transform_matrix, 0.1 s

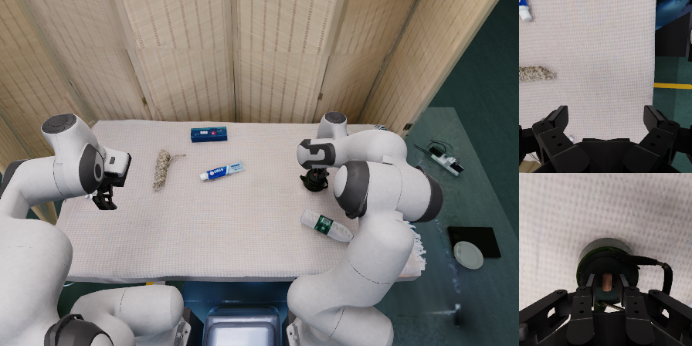R 579 -302 84, 0 0 -100, -97 -23 0, 26. L 332 371 325, 3 0 -100, -100 2 -3, 85. Camera -123 -46 1156, 54 -1 -84, 1 -100 2
right matrix: 0.226 -0.974 -0.003 0.579 -0.974 -0.226 0.000 -0.302 -0.001 0.003 -1.000 0.084; gripper: 0.026
left matrix: -0.025 -0.999 0.034 0.332 -1.000 0.025 -0.002 0.371 0.001 -0.034 -0.999 0.325; gripper: 0.085

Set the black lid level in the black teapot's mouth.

right matrix: 0.225 -0.974 -0.003 0.577 -0.974 -0.225 0.001 -0.302 -0.002 0.003 -1.000 0.094
